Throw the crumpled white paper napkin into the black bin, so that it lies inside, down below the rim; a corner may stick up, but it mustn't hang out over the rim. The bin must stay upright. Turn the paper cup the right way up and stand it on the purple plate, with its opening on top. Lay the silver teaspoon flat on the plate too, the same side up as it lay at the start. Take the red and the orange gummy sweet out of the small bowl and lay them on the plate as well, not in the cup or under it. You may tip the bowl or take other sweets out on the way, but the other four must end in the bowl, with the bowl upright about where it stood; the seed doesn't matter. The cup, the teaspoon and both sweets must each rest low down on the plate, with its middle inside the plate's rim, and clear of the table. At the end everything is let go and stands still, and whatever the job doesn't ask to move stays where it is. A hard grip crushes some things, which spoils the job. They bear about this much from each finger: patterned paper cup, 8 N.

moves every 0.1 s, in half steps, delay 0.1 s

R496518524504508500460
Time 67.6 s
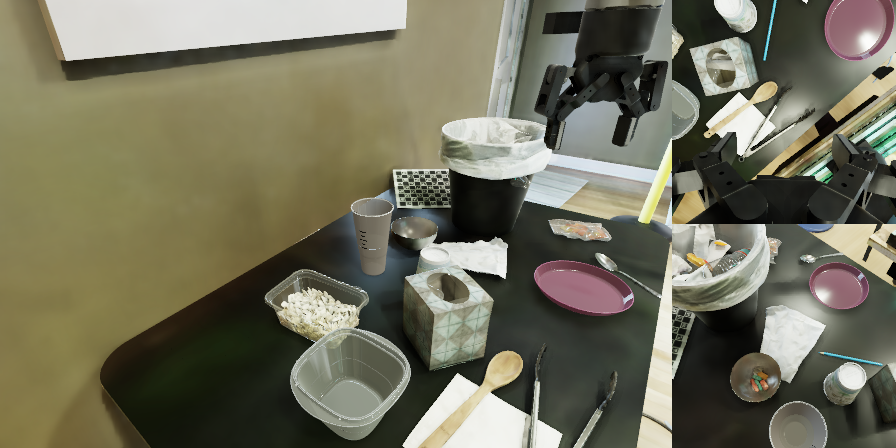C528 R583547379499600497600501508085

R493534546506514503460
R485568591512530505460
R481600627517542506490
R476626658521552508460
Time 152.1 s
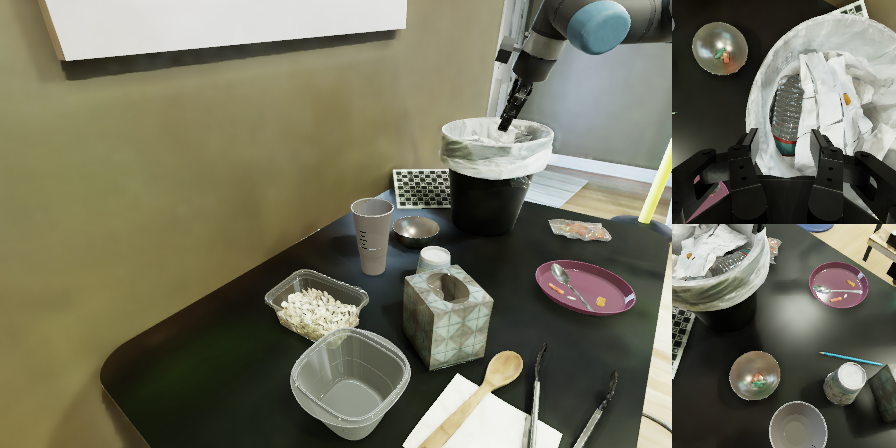C528 R596562479480593530538479590054

R411518288493462554516
R402542295490456563500
R396562302489450571500
R389594328485442583500
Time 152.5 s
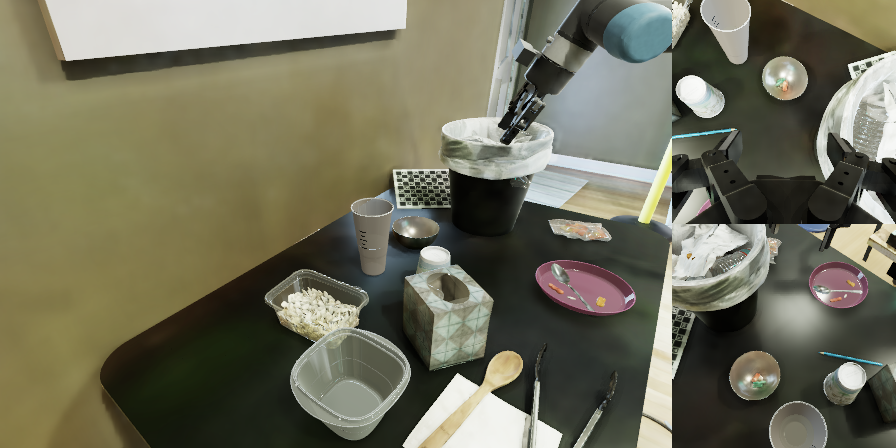C528 R586564454455587521526490596077

R383618351484436593500
R381642381484432601500
R383660406483430607500
R389666426481430607500
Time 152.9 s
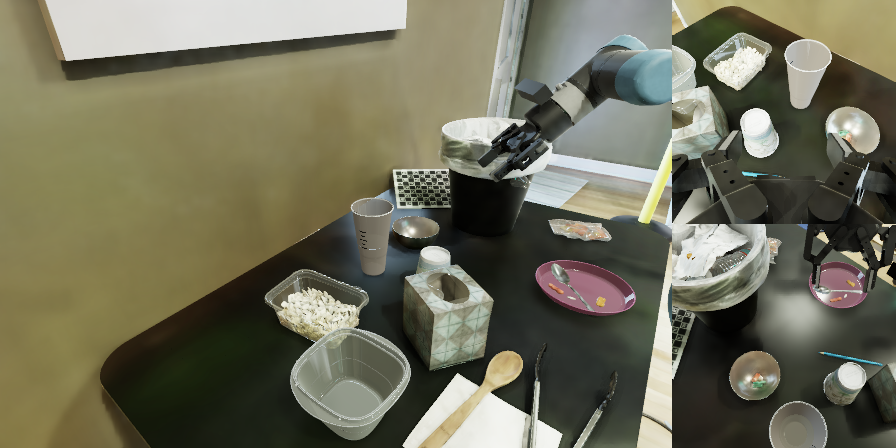C528 R571578435425566498499502600077

R396666439481434605500
R420630458486450581500
R431612467489458571500
R441598472490464561500
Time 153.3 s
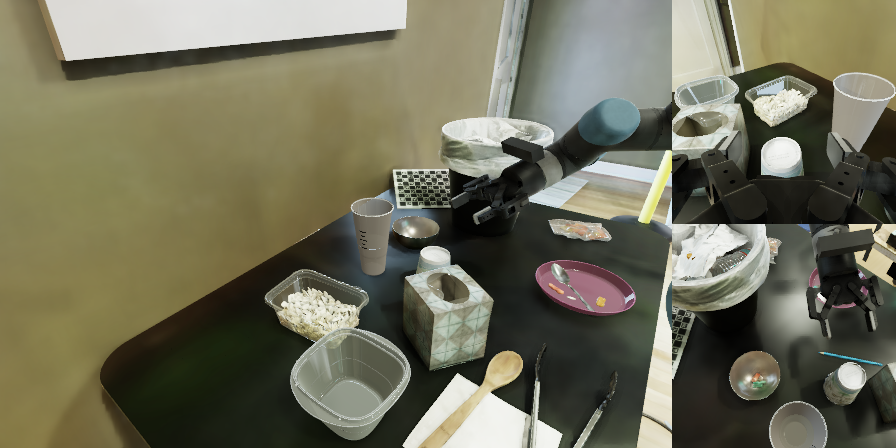C528 R559597427409529469469504595077

R458568482494476544500
R473544489495486528500
R486524495498492516500
R492512497499496508500
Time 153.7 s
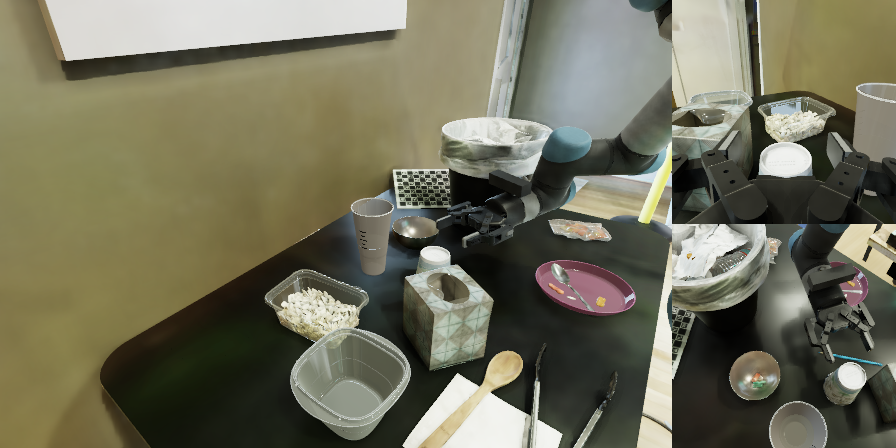C528 R554604425409513460460501592077

R496506500
hold
hold
hold
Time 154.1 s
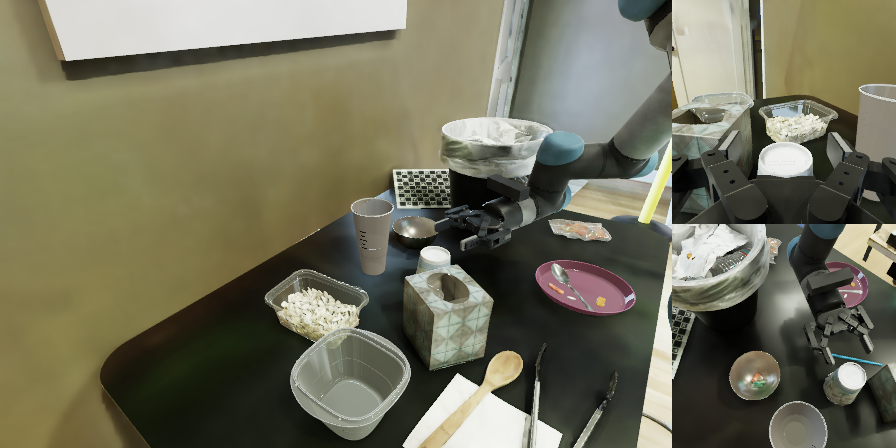C528 R554605425409510459459500591077

hold
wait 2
R483518492
R465536484
R448562477
